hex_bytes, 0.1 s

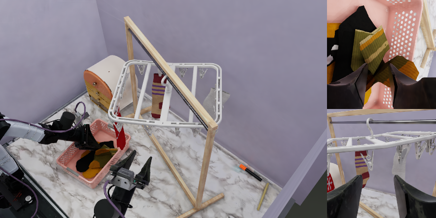R -66 885 558, 36 -42 83, 92 0 -40, 50. L -305 1292 872, 78 58 25, 63 -74 -24, 34. Camera 1371, 0 76 65, 100 0 0

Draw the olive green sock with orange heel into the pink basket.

8008008008008008007008048067FB8067FA7FA9C8
